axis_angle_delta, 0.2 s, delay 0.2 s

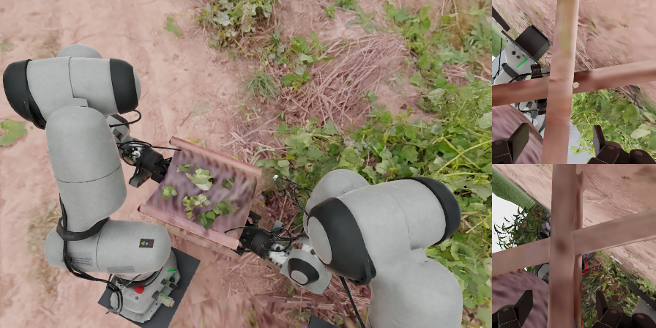R 215 151 198, 16 99 -6, -78 9 -62, 75. L 284 331 197, -4 -97 -22, 76 11 -64, 75. Camera 11 -15 1114, 41 18 -90, 41 -91 0

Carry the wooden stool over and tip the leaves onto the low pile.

right position: 0.1 0.9 0.3; rotation: -0.64 0.66 0.40 1.4; gripper: 7.5
left position: -0.4 -1.3 0.2; rotation: -0.07 -1.00 -0.01 1.8; gripper: 7.5
